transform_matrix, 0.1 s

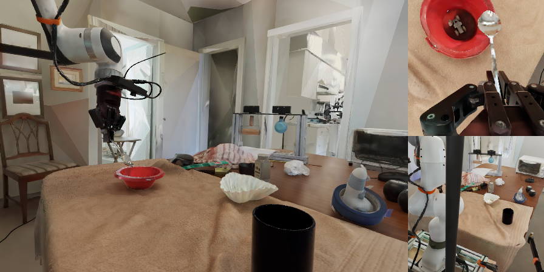R 410 318 155, -10 -26 -96, -89 -41 20, 13. Camera 181 -386 239, 67 74 -9, 74 -67 4
matrix: 0.449 -0.888 -0.096 0.410 -0.873 -0.414 -0.259 0.318 0.190 0.200 -0.961 0.155; gripper: 0.013

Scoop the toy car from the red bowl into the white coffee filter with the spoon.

matrix: 0.534 -0.840 -0.096 0.401 -0.829 -0.499 -0.252 0.328 0.164 0.215 -0.963 0.159; gripper: 0.000
